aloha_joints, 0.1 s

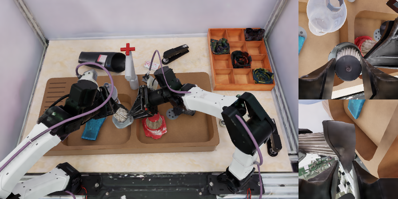R joints 40 101 63 -3 -44 57, 232 73 151, -4 89 -46, 4 -46 -89, 23. L joints -35 56 52 -38 -9 -40, 239 144 204, 70 -29 -65, 0 -91 41, 41. Camera -167 -31 964, 49 4 -87, 0 -100 -5
[-0.607, 0.977, 0.910, -0.655, -0.162, -0.705, 0.48, 0.704, 1.757, 1.094, -0.046, -0.770, 0.989, 0.27]

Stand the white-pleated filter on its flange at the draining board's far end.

[-0.607, 0.977, 0.910, -0.655, -0.162, -0.705, 0.00, 0.704, 1.757, 1.094, -0.046, -0.770, 0.989, 0.00]
